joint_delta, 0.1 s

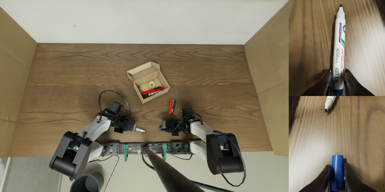R joints 4 77 11 -19 -49 -85, 121 -114 14, -1 76 -65, 100 0 -1, 17. L joints -24 79 24 -29 35 79, 128 97 16, -15 -55 -82, -97 24 1, 15. Camera 38 33 903, 32 -4 -95, -1 -100 3

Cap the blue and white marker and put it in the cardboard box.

R497500497497500492483 L500500500500500500485
